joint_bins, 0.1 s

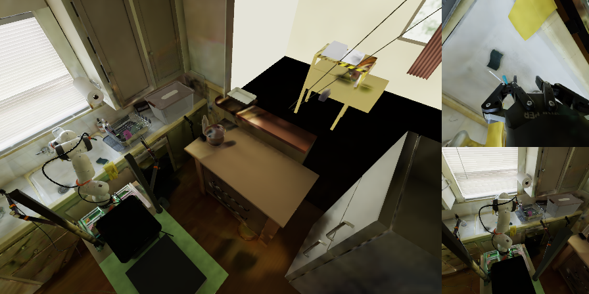R joints -56 17 52 -117 -18 119 -42, 538 -78 102, -15 -3 -99, -72 68 9, 51. Camera -1226 -92 1649, 43 -48 -77, -74 -67 0

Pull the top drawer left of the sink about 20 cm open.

114 136 144 129 118 125 135 153
